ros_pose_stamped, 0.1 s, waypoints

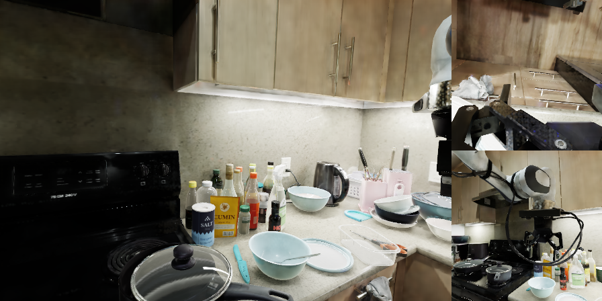R 346 -125 318, -7 4 -100, -16 99 5, 88. Camera 175 467 442, 89 -45 -11, -45 -89 3
pose: {position: {x: 0.3461, y: -0.1248, z: 0.3183}, orientation: {x: 0.081, y: -0.996, z: -0.023, w: 0.036}}
gripper: {position: 0.0880}

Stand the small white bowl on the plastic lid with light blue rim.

pose: {position: {x: 0.3915, y: -0.1733, z: 0.3118}, orientation: {x: 0.081, y: -0.996, z: -0.023, w: 0.036}}
